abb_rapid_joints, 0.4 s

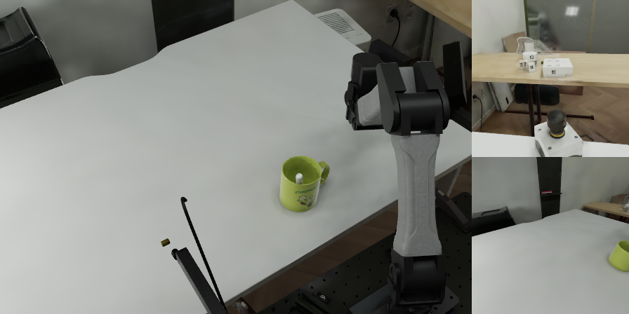R joints -29 132 74 48 54 8, 415 -382 135, 12 -99 -10, -99 -12 -1, 69. Camera -238 510 994, 58 -37 -73, -54 -84 0
MoveAbsJ [-29.0,131.8,74.2,48.3,53.6,8.4], vmax, fine, tool0;
g_MoveTo 68.6;

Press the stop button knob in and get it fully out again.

MoveAbsJ [-29.2,133.2,73.4,48.8,54.0,7.8], vmax, fine, tool0;
g_MoveTo 68.2;
